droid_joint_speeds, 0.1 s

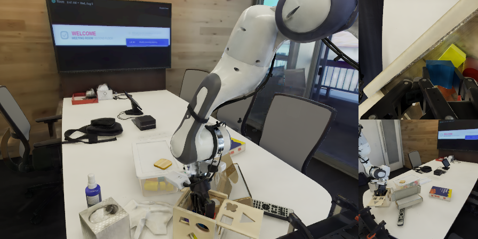R joints 37 43 -6 -120 28 139 99, 378 267 75, -40 5 -92, 91 -5 -40, 35. Camera -110 582 643, 86 -38 -34, -40 -91 2

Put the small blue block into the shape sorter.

[-0.01, 0.00, 0.00, 0.01, -0.01, -0.01, 0.01, 0.99]
